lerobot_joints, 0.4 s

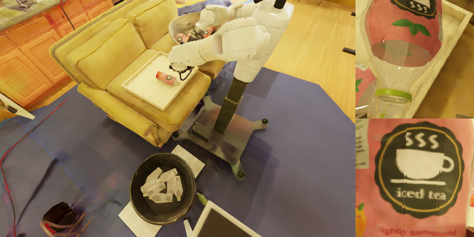R joints -33 -59 24 -112 -20 38 69, 417 75 368, 29 44 -85, 78 41 48, 65. L joints 92 32 -64 -119 -77 3 -37, 343 223 403, 24 -57 -78, -89 -46 6, 55. Camera -50 938 1127, 28 -44 -85, -86 -50 -2
{"right_j1.pos": -32.7, "right_j2.pos": -58.7, "right_j3.pos": 23.7, "right_j4.pos": -112.1, "right_j5.pos": -19.6, "right_j6.pos": 37.9, "right_j7.pos": 68.9, "right_grip.pos": 76, "left_j1.pos": 92.5, "left_j2.pos": 32.3, "left_j3.pos": -64.0, "left_j4.pos": -119.1, "left_j5.pos": -76.9, "left_j6.pos": 2.6, "left_j7.pos": -37.0, "left_grip.pos": 64}

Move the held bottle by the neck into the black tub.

{"right_j1.pos": -32.7, "right_j2.pos": -58.7, "right_j3.pos": 23.7, "right_j4.pos": -112.1, "right_j5.pos": -19.7, "right_j6.pos": 37.9, "right_j7.pos": 68.9, "right_grip.pos": 64, "left_j1.pos": 102.9, "left_j2.pos": 26.4, "left_j3.pos": -74.4, "left_j4.pos": -114.2, "left_j5.pos": -71.2, "left_j6.pos": 3.5, "left_j7.pos": -36.5, "left_grip.pos": 66}
